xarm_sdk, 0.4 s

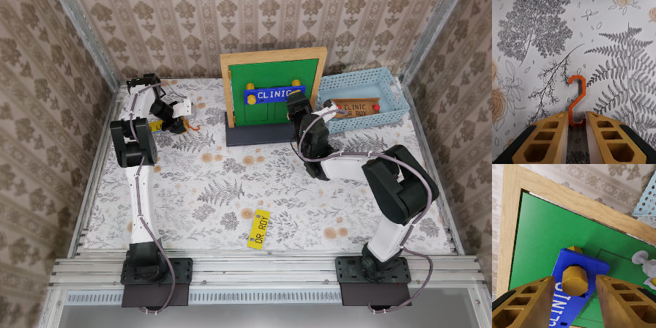R 454 -112 224, 100 6 -2, 1 -39 -92, 41. L 512 272 13, 4 -52 -85, -100 -7 -1, 17. Camera -181 22 950, 49 3 -87, 0 -100 -3
right.set_servo_cartesian([454.2, -112.2, 223.7, -91.0, -22.9, -86.0])
right.set_gripper_position(375)
left.set_servo_cartesian([512.1, 272.1, 13.3, -179.5, -31.3, -86.3])
left.set_gripper_position(159)

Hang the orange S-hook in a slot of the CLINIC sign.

right.set_servo_cartesian([451.6, -111.8, 223.5, -91.0, -22.9, -85.7])
right.set_gripper_position(379)
left.set_servo_cartesian([475.0, 232.0, 55.7, -178.1, -25.9, -97.1])
left.set_gripper_position(0)
